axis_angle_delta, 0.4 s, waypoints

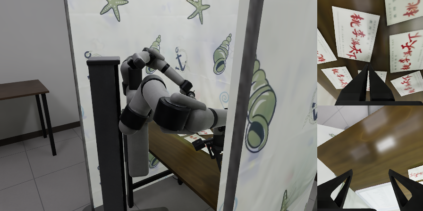R 342 -214 80, -2 -1 -100, 2 100 -1, 89. L 405 281 28, 6 -7 -100, -99 -15 -5, 3. Base. Camera -22 -947 616, 15 93 -34, 99 -16 0

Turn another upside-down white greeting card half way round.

right position: 0.0 0.0 0.0; rotation: -0.95 -0.14 -0.28 0.1
left position: -0.1 0.2 -0.2; rotation: 0.90 -0.37 -0.25 0.4; gripper: 0.2
base: 0.0 0.0 0.0
